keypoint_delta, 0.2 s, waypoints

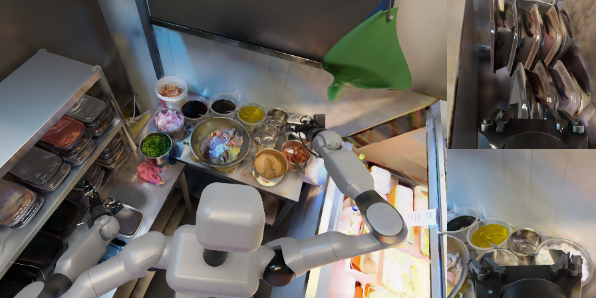R 374 975 786, -15 58 80, 98 1 18, 88. L -609 1131 522, -57 25 79, 14 97 -21, 31. Camera 1276, 2 84 54, 100 -3 0

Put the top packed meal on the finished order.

L500501499495469507503529494
